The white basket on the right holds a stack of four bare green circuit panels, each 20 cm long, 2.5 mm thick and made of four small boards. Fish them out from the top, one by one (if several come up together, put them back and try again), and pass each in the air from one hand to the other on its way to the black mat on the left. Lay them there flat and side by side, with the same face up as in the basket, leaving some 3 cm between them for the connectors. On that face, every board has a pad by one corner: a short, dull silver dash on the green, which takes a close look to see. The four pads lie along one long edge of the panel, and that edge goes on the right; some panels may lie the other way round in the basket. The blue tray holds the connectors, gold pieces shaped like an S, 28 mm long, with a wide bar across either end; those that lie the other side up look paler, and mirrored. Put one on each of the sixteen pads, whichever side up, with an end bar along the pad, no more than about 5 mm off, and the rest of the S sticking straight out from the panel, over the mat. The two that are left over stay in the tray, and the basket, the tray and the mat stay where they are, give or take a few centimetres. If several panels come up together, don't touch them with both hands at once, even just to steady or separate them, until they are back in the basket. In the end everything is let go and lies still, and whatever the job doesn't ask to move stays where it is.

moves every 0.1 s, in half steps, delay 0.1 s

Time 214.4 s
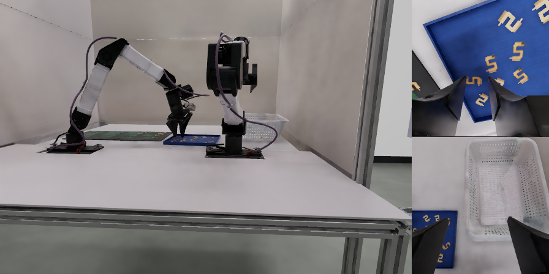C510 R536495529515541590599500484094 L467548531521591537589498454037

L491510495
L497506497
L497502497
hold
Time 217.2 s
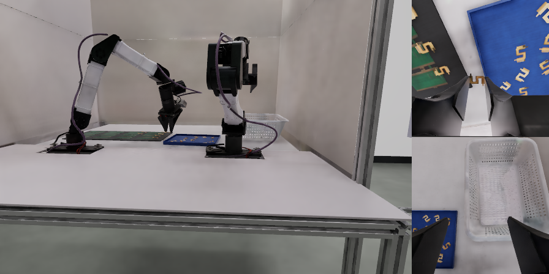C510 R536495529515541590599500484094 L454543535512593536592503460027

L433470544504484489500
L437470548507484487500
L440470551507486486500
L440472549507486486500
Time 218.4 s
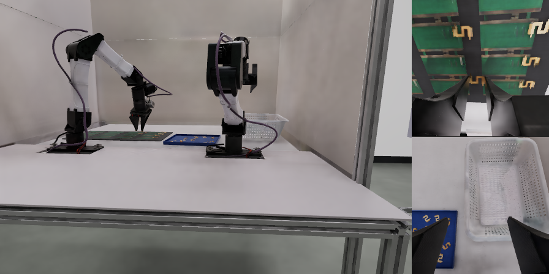C510 R536495529515541590599500484094 L416544551500593536599505485027

L501486526510498484500
L507486524509500486500
L509484522510500484500
L509486522510500484500
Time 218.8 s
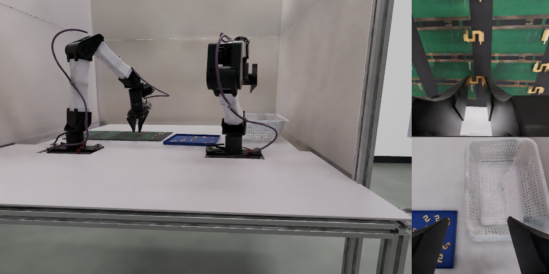C510 R536495529515541590599500484094 L413546553500593536599505487027

L505490521509498486500
L505488523509498486500
L509486522509498486500
L512486521509500486500
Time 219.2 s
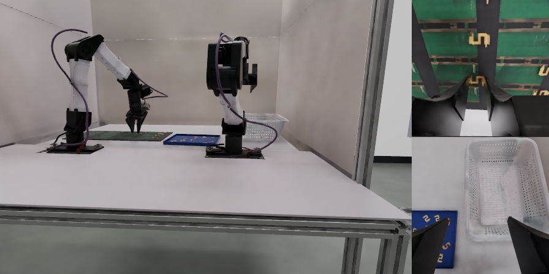C510 R536495529515541590599500484094 L411547554500593537599505488027

L517484519509500486500
L517484517509500486500
L518482515507500486500
L518482515507500486500
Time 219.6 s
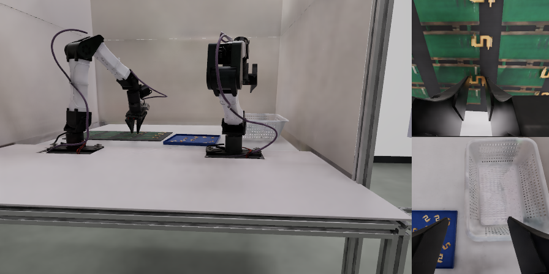C510 R536495529515541590599500484094 L411548554500593537599505488027

L518482515507500487500
L516482514508500488500
L513484511507500492500
L510488508505500493500
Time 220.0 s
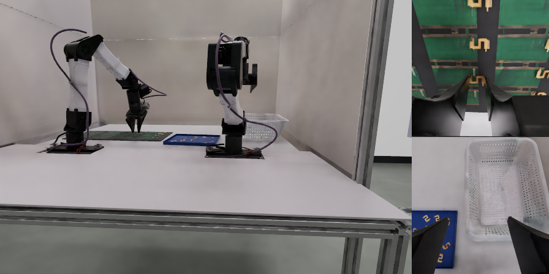C510 R536495529515541590599500484094 L412546555503592539599502488027

L503496503
hold
hold
hold
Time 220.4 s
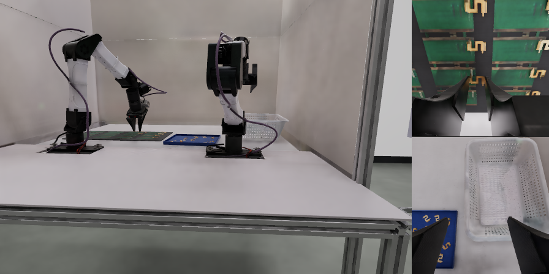C510 R536495529515541590599500484094 L413545556506591541599499488027

hold
L500504500
L500506500
L500512500
L500518500
L500518500
L499524497
L499528497
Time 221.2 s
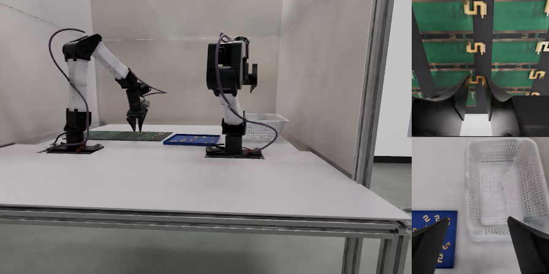C510 R536495529515541590599500484094 L413545557506591542599499488027

L498528495
L498528495
L498526495
L497524497
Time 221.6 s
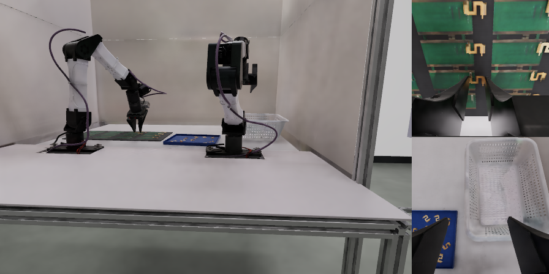C510 R536495529515541590599500484094 L413547557507590542599498488027

L498524495496500505500
L496522494494500504500
L496522494494500504500
L496520492494500504500
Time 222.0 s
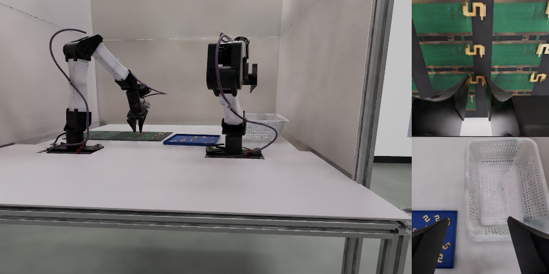C510 R536495529515541590599500484094 L413547557507590542599498488027

L496520492494500504500
L498516493
L498510495
L501504498
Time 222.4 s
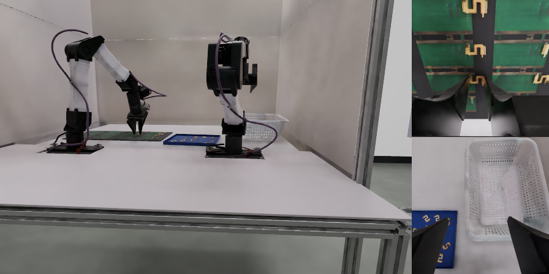C510 R536495529515541590599500484094 L413549556505591540599499488027

hold
hold
L501500498500500500518
L498500499500500500518
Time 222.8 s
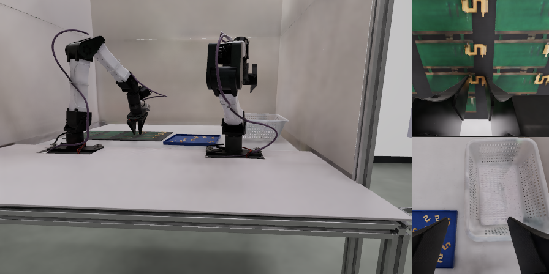C510 R536495529515541590599500484094 L413550556505592540599500488028

L498500499500500500515
hold
hold
hold
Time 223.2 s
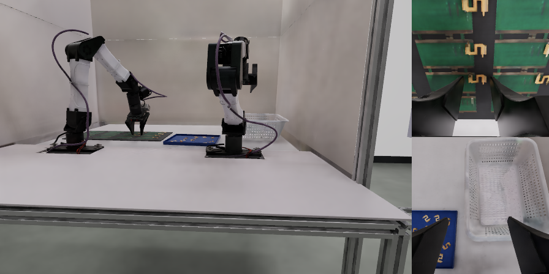C510 R536495529515541590599500484094 L413550556505592540599500488044

hold
L500484500
L502470501
L502466501
L503460503
L508446507505498498500
L514436509506498496500
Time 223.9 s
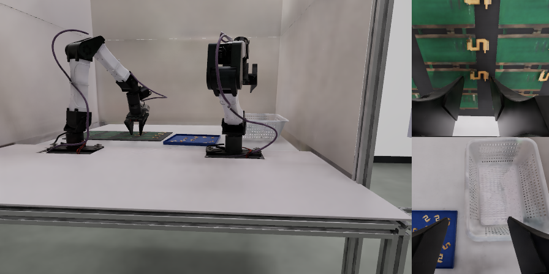C510 R536495529515541590599500484094 L412550555503593537599501488044

L540434495506488496494
L564440480506478496494
L559452478503478497495
L557466471501472498500
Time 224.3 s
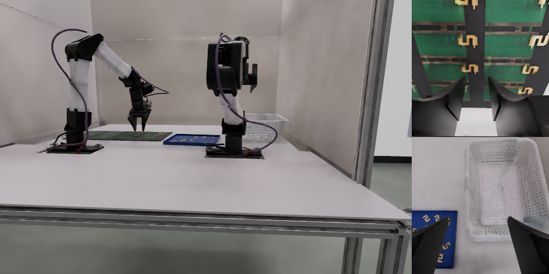C510 R536495529515541590599500484094 L418544553504592538600499490039

L552476472499464502500
L564482468499458504500
L552486474499468504500
L550488473499464504500
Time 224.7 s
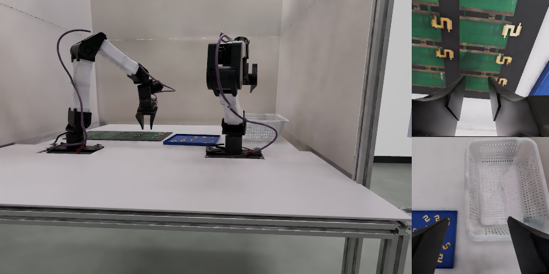C510 R536495529515541590599500484094 L429542547501593537600498501038

L546486472499460504500
L563484467501458504500
L550486471501468503500
L547488468501466504500
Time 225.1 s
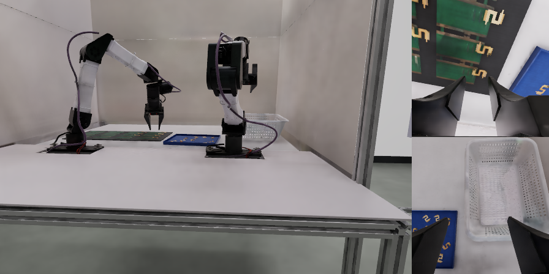C510 R536495529515541590599500484094 L439541542497594535599498515038

L545488469499462504500
L561488466501460504500
L547490470501470504500
L544492467500468506500
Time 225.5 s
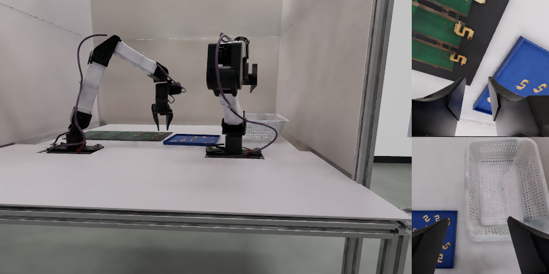C510 R536495529515541590599500484094 L449541537493594532596497529038

L543492469500464506500
L559492466498460506500
L541496468500470506500
L534500465498472506500
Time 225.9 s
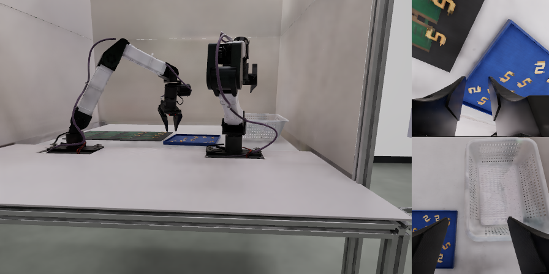C510 R536495529515541590599500484094 L460542533490595530591497541038

L524502468497472508500
L532500471498472506500
L532504471498476506500
L520504469496480505500
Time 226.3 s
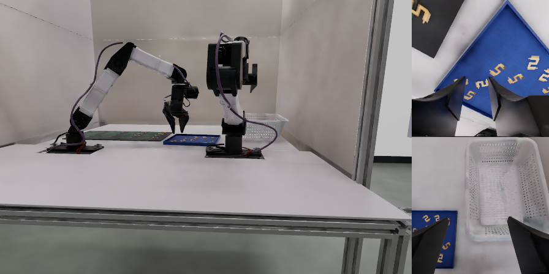C510 R536495529515541590599500484094 L467544529486595529586497551038

L511498476496484505500
L506496483496486505500
L505496485496488505500
L506498483498490506500
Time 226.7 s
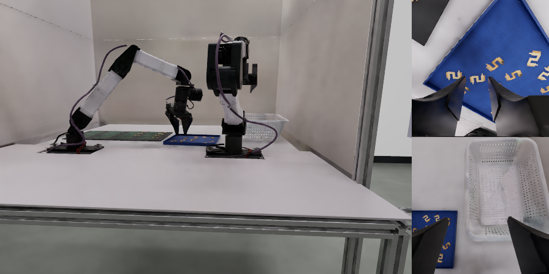C510 R536495529515541590599500484094 L470545527484595527582497557038

L505500480498492506500
L505500479498492506500
L505500480496492505500
L501496485496494505500
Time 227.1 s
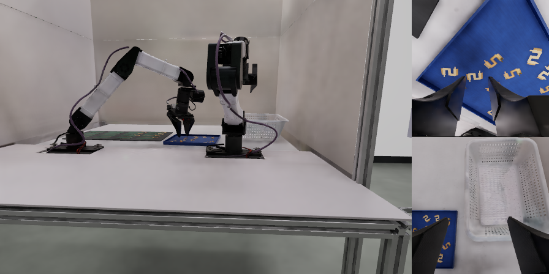C510 R536495529515541590599500484094 L472546525484595526580497560038

L495494490496496505500
L493492491498498506500
L493490491498498506500
L492490493498498506500
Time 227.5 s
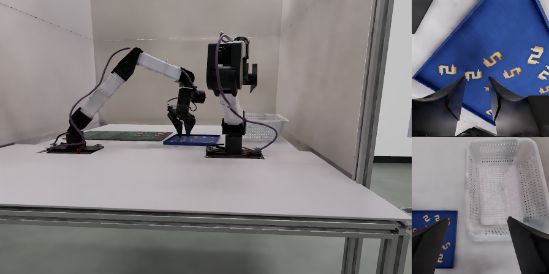C510 R536495529515541590599500484094 L473547525483595525579498561038

L493490491498498506500
L493492491
L492498493
L493502495
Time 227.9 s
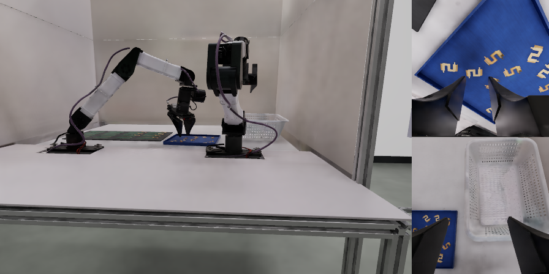C510 R536495529515541590599500484094 L473546524482595525579499562038

L496502499
hold
hold
hold
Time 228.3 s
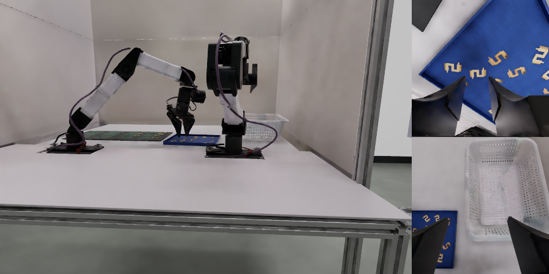C510 R536495529515541590599500484094 L472546523480595524579501562038

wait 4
L502502501
L502504501
L502510501
L502518501
L502518501
L498524499
L494528498
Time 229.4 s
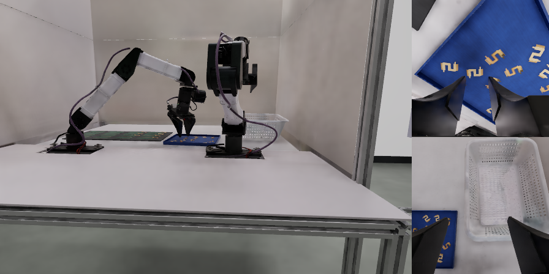C510 R536495529515541590599500484094 L473546524482595525578499562038

L491530495
L491528495
L491526495
L491522497
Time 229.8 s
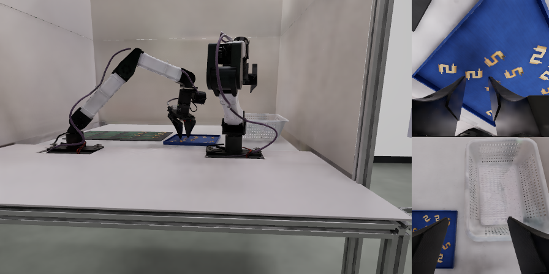C510 R536495529515541590599500484094 L474548524482595525578498562038

L491520495
L489520494
L489518494
L489518494
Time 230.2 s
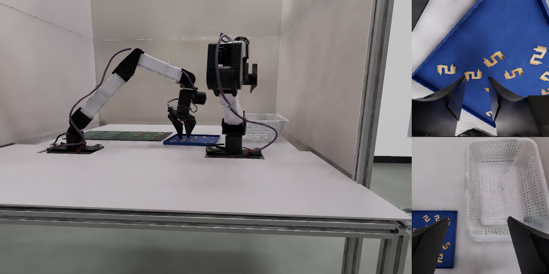C510 R536495529515541590599500484094 L474548524483595525578498562038

L491514497
L496508499
hold
hold
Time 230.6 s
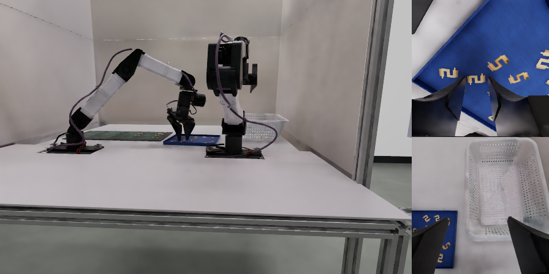C510 R536495529515541590599500484094 L472550524481595524578500562038

hold
hold
L498500499500500500494
L498500499500500500494
L498500499500500500488
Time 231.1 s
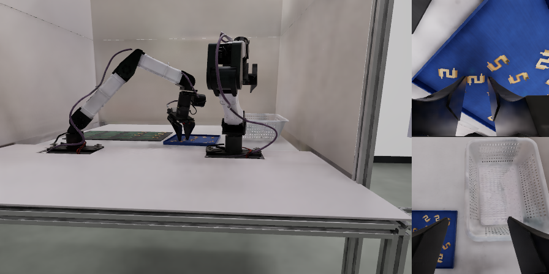C510 R536495529515541590599500484094 L473550524482595525578499562035

L497500497499500502488
L495500496499500502488
L491500495499500504488
L491500495499500504494
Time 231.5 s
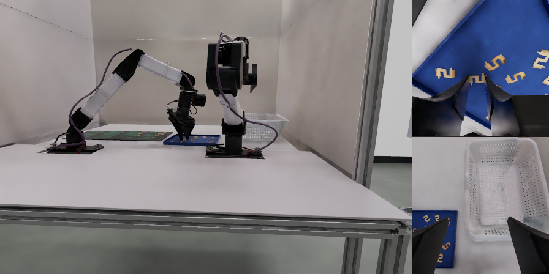C510 R536495529515541590599500484094 L473551524482595525578498562027

L491500495499500504494
L491486495499500504494
L493472495499500504504
L493466495
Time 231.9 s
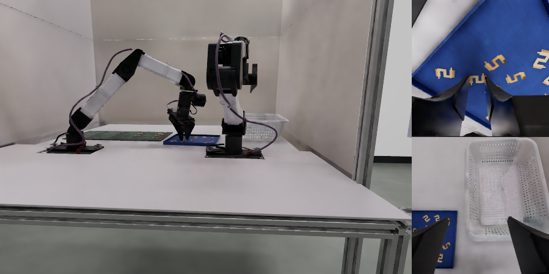C510 R536495529515541590599500484094 L473551524482595525578498563027

L494462498
L509454505
L518446510503500492500
L512440515503504491500
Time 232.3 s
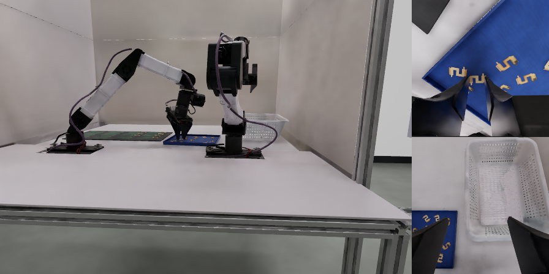C510 R536495529515541590599500484094 L470549522476594523578505562027

L502440520504508489500
L471448528503516491500
L449446537504526489500
L451446542505526485500
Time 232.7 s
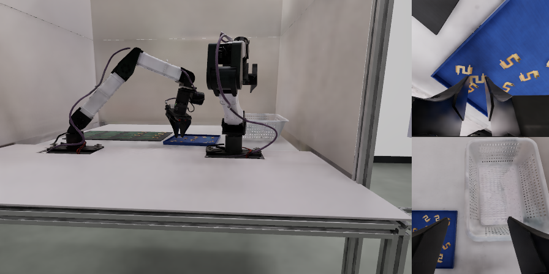C510 R536495529515541590599500484094 L466546521474594522580508559027

L457446557507530479500
L460456560510534478500
L454466558510536482500
L451466561511538481500
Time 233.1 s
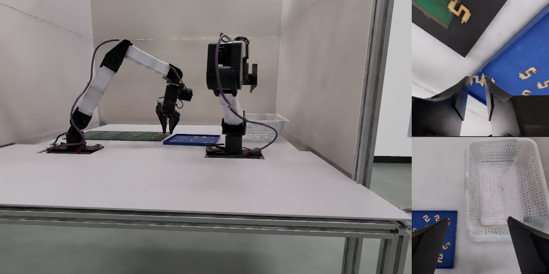C510 R536495529515541590599500484094 L453543524477595521587510549027

L451464566514540479500
L452466564513540481500
L451466566513542481500
L451470566513544481500
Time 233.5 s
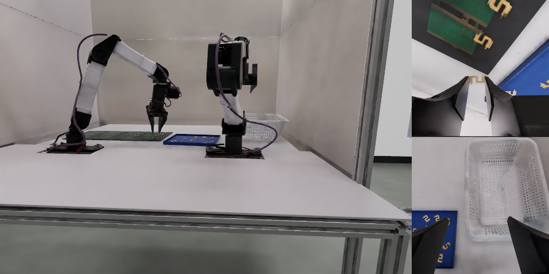C510 R536495529515541590599500484094 L440542529482596522593509535027

L450474563512542483500
L450476563513542481500
L452478564513544481500
L453480562515544482500
